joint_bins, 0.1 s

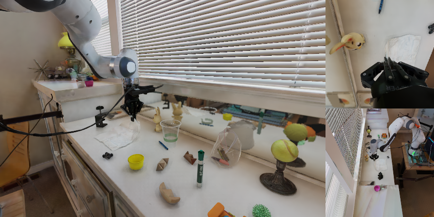R joints 12 31 14 -99 -11 130 -61, 612 273 85, 1 0 -100, -100 -5 -1, 9. Camera 200 -439 366, 63 73 -27, 75 -66 -2

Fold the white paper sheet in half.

128 128 128 128 128 128 128 0
